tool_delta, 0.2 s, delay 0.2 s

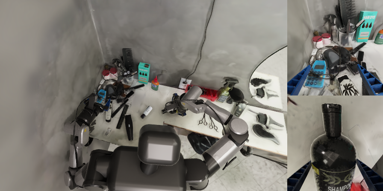R 251 1043 548, -10 96 27, -37 -29 88, 98. L -253 965 567, 31 27 91, 95 0 -32, 101. Camera 1081, 2 85 52, 100 -2 0

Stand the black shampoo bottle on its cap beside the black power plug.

R490500500499543503501
